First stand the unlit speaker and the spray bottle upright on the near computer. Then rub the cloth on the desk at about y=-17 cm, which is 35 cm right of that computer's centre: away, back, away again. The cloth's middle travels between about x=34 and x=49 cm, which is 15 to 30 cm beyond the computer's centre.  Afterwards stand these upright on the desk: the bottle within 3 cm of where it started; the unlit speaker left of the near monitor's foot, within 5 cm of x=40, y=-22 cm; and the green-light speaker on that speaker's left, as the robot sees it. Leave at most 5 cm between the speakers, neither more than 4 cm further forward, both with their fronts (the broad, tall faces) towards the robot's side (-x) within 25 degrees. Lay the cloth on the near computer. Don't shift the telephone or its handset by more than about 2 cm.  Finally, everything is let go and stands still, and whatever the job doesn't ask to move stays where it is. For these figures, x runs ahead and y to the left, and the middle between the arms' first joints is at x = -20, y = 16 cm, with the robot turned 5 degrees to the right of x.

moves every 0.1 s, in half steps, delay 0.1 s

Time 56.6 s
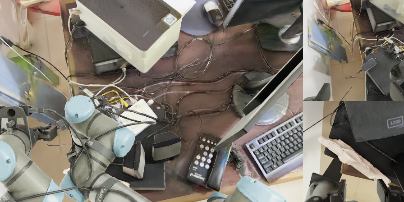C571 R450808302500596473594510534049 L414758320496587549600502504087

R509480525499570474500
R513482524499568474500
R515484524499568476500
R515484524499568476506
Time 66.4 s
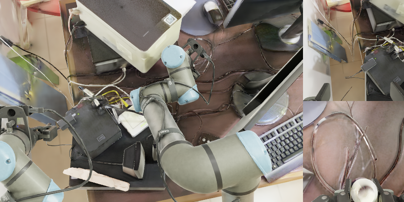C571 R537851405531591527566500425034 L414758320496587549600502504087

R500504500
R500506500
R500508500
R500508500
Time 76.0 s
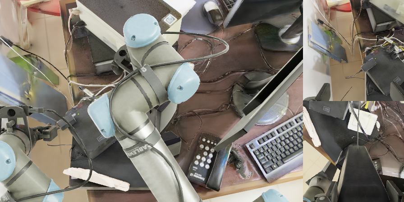C571 R506749339510599487562504578073 L414758320496587549600502504087

R620548588505544493490
R617558587505542495490
R612570584503542495490
R610578582504542497490
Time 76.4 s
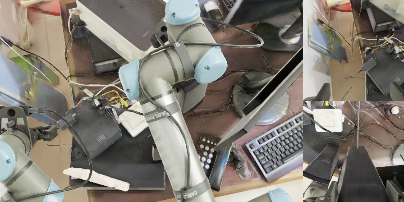C571 R525758353510599487579500561073 L414758320496587549600502504087

R601590578504540497490
R597596577504536497490
R588606572504534497490
R583612571502532500490
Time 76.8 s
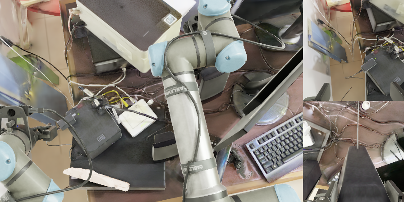C571 R543774367509599487592497540074 L414758320496587549600502504087

R570624564500530502490
R563630561498528502490
R549640553496524503490
R542642547496522503490
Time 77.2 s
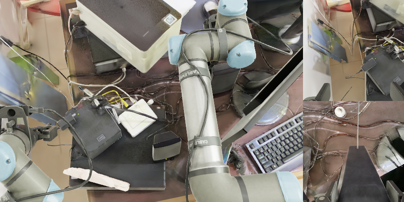C571 R556796379506599486597498522074 L414758320496587549600502504087

R527636535496516503490
R520624527496512503490
R509602515498506502490
R504588507
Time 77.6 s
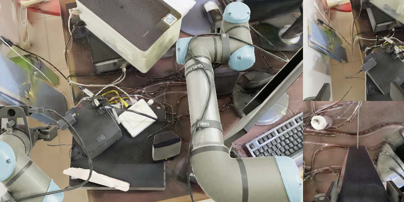C571 R561820385503599484599500513074 L414758320496587549600502504087

R500560500
R500542500
R500520500
R500510502
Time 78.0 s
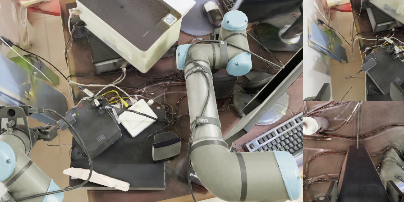C571 R562830386502599484599500512074 L414758320496587549600502504087

hold
hold
hold
hold
R498500500500500500514
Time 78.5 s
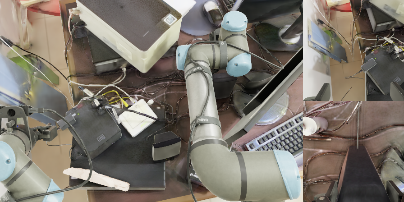C571 R562831386502599484599500512074 L414758320496587549600502504087

R498498500498500500514
R498498500498500500514
R500498500500500500512
R500478502
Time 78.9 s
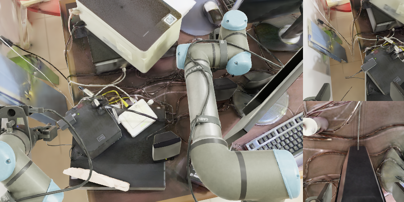C571 R561831386502599483599500512087 L414758320496587549600502504087

R499456506
R499418515
R497402517
R489392508
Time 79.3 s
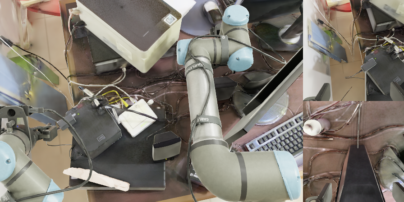C571 R561822387502599483599500512087 L414758320496587549600502504087

R481398496
R458408465500498500500
R440416445500496500500
R418424414500494500500
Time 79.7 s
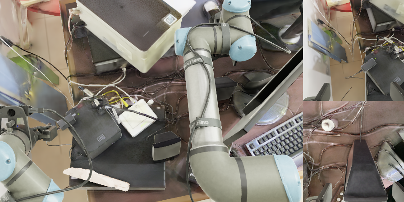C571 R557805385502599483599500512087 L414758320496587549600502504087

R409426402500492500500
R403430391500492500500
R403432391500492500500
R401438391500494500500
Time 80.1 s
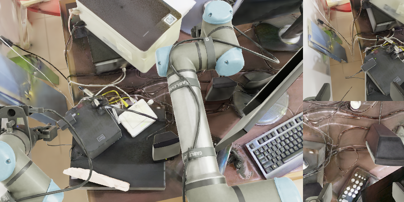C571 R540792368503599483599500517087 L414758320496587549600502504087

R401440389500494500500
R400444387500492500500
R402446387500492500500
R410456398500492500500
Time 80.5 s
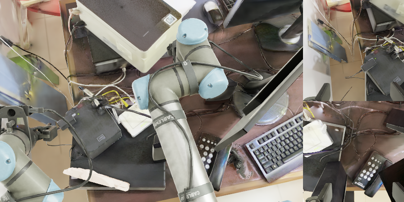C571 R522782347504599483598500521087 L414758320496587549600502504087

R420464406
R440484424500496500500
R453498438
R476522462
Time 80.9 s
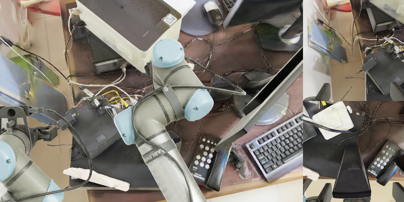C571 R508777332504599484597500525087 L414758320496587549600502504087

R487536476
R500528490
R499510496
hold
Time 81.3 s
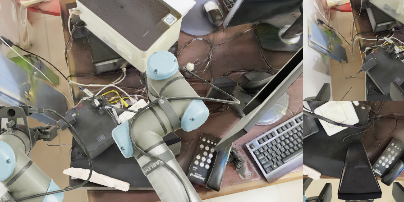C571 R506782327505599484597500525087 L414758320496587549600502504087

hold
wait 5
R501520496
R502540491500498500500
R504566487
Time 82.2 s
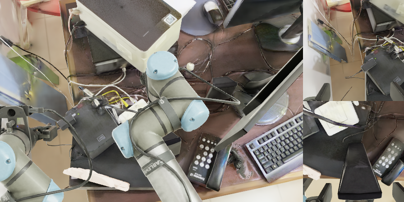C571 R506784327504599484597500525087 L414758320496587549600502504087

R503574485
R505582485
R505580485
R504570487
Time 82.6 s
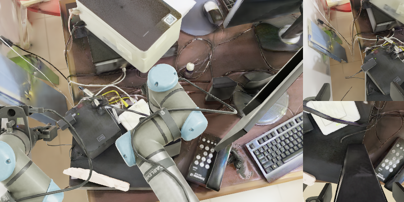C571 R507797325505599484597500526087 L414758320496587549600502504087

R502558489
R500540492
R501530494
R499516496
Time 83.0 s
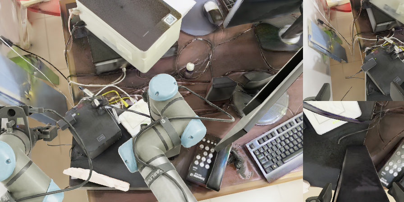C571 R507807323505599484597500526087 L414758320496587549600502504087

R500506498
hold
hold
hold
R500500500500498500460
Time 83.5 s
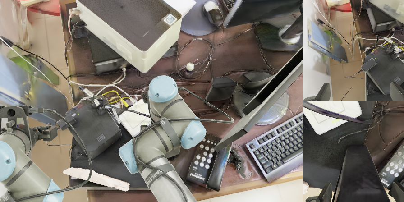C571 R507808323505599484597500526087 L414758320496587549600502504087

R500500500500498500460
R500500500500500500460
R500500500500500500460
R500500500500500500460
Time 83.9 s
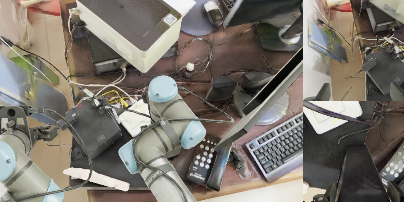C571 R507808323505599484597500526076 L414758320496587549600502504087

R500500500500500500460
hold
hold
hold
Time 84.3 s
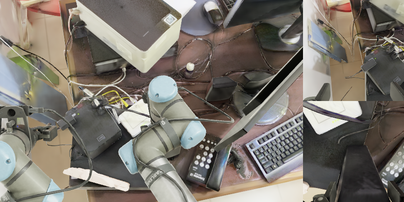C571 R507808323505599484597500526076 L414758320496587549600502504087

hold
R500484500
R500466500
R501438506
R504424509
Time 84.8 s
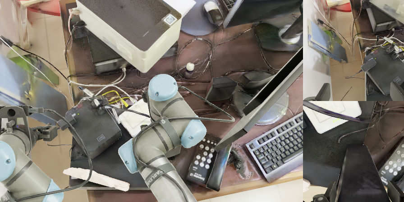C571 R507804322505599483597500526076 L414758320496587549600502504087

R515420536
R528424558502504498490
R540438598501508496490
R544448618503510495490
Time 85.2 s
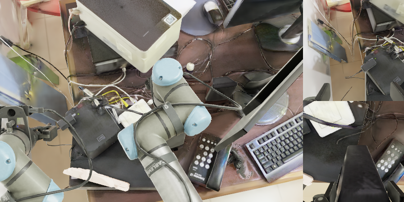C571 R511790330505599484597499525076 L414758320496587549600502504087

R542468640504510497490
R537480644504510499490
R527506648504510499490
R519522647504510501490
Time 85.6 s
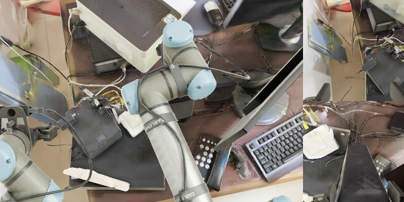C571 R518784354506599486598497518076 L414758320496587549600502504087

R507556639505512503490
R499576629505512505490
R502600593501510504490
R509606567499508504490
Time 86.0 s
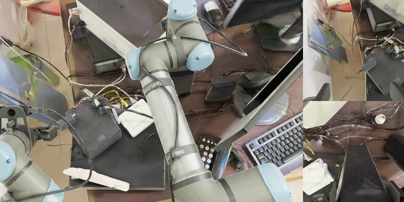C571 R519795379503599488599499512076 L414758320496587549600502504087

R535606524495502503490
R555598499492498502490
R565592479492496500490
R557592480494498499490
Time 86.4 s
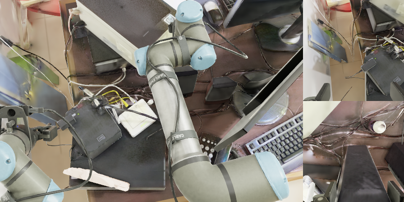C571 R526813383501599485599501511076 L414758320496587549600502504087

R536586485
R517578495
R502558500
R502544500
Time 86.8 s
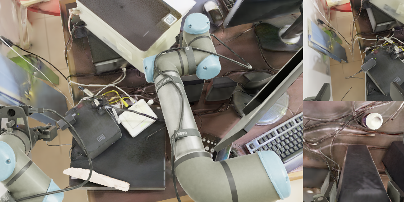C571 R531827381501599483599501511076 L414758320496587549600502504087

R500522500
R500510500
hold
hold
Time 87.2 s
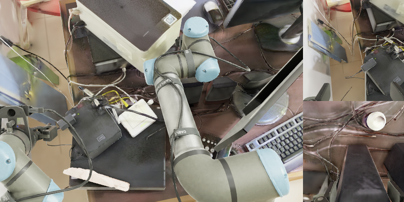C571 R531831381501599483599501511076 L414758320496587549600502504087

R500500502500500498514
R500500502500500498512
R500500502500500500512
R500500500500500500509
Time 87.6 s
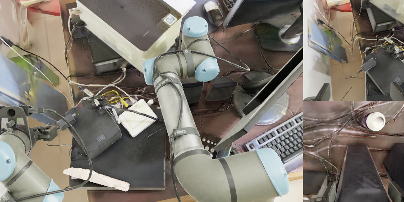C571 R532831381502599483599500511083 L414758320496587549600502504087

R501482504
R501464506
R498434513
R498418513
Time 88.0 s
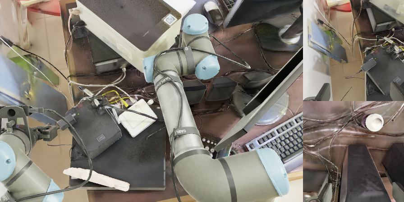C571 R532827382502598483599500511088 L414758320496587549600502504087

R500396518
R500388518
R508392519
R517406515
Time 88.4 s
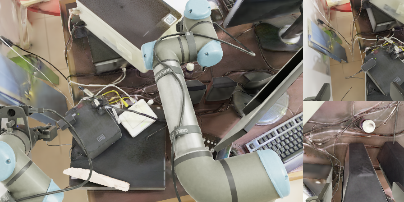C571 R531809385502599483599500511088 L414758320496587549600502504087

R527432513
R529450511
R519478504
R509490502
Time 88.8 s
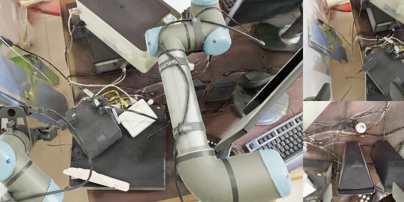C571 R535797387502599483599500511088 L414758320496587549600502504087

hold
hold
hold
hold
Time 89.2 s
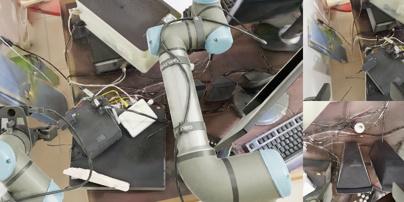C571 R536797387502599483599500511088 L414758320496587549600502504087

hold
hold
hold
hold
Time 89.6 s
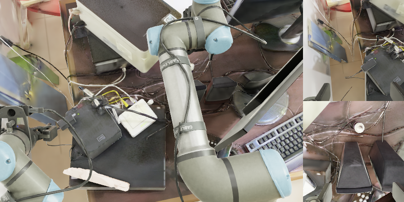C571 R536797387502599483599500511088 L414758320496587549600502504087

hold
hold
hold
hold
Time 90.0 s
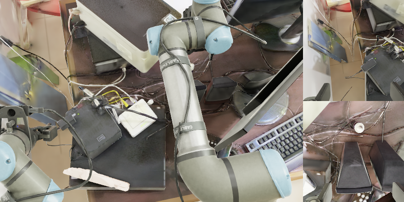C571 R536797387502599483599500511088 L414758320496587549600502504087

done
